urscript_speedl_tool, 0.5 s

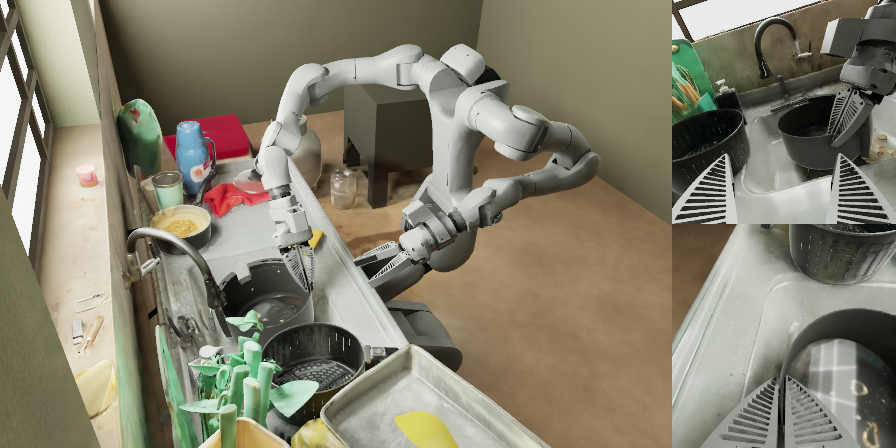R -73 970 1133, 27 83 -48, -89 3 -45, 4. L 71 880 1080, -87 36 -32, -23 27 93, 119. Camera 1107, 0 56 83, 100 0 0

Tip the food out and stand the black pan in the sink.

speedl(in_tool([-0.037, 0.005, 0.071, -0.04, -0.16, -0.19]), a=5) # right
rq_move(255) # right
speedl(in_tool([0.000, 0.000, 0.000, 0.00, 0.00, 0.00]), a=5) # left
rq_move(3) # left
